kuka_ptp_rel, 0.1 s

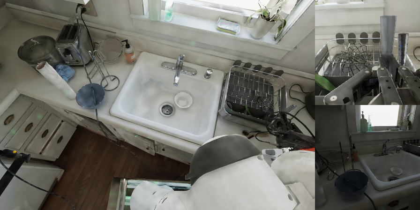R joints -27 7 -44 -136 114 114 41, 371 -507 208, 96 -25 -16, -26 -97 -4, 14. Camera 97 35 815, 45 2 -89, 4 -100 0

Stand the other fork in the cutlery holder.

PTP_REL {A1 0.01, A2 0.13, A3 0.17, A4 0.24, A5 -0.28, A6 0.50, A7 0.46}
GRIP(0.1)
